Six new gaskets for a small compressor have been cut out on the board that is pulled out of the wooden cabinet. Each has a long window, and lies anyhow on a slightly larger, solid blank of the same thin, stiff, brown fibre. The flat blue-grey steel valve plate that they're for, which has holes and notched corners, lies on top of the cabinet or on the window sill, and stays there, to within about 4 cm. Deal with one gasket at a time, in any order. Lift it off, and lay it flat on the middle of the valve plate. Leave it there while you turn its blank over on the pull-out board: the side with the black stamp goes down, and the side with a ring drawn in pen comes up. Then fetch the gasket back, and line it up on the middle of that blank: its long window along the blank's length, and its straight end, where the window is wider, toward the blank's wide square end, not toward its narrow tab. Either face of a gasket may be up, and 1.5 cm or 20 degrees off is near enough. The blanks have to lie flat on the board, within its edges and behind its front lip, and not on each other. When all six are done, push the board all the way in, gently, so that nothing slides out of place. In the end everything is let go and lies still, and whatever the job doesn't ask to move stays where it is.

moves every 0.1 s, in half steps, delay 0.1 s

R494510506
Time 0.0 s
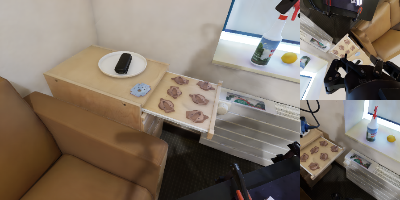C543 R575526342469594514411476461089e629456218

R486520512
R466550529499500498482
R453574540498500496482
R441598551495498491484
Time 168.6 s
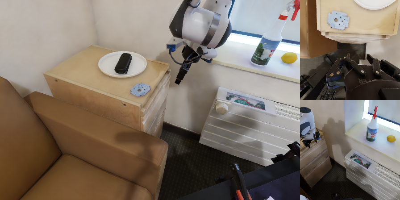C543 R541612407480597511541499591071e571471317

hold
hold
hold
hold
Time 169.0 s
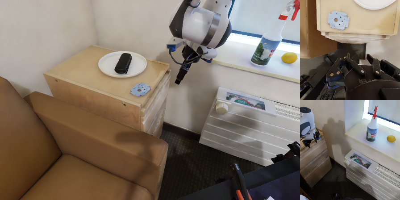C543 R541612407480597511541499591071e571471317

done
